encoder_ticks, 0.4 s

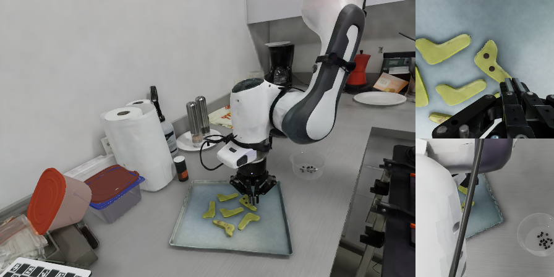R joints -14 37 29 -128 -46 154 -64, 482 187 35, 0 -1 -100, -88 -47 0, 6. Camera 251 594 488, 60 -66 -45, -77 -62 -13
1892,2470,2383,594,1528,3798,1320,6

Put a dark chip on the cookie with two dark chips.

1895,2497,2379,614,1523,3800,1325,0
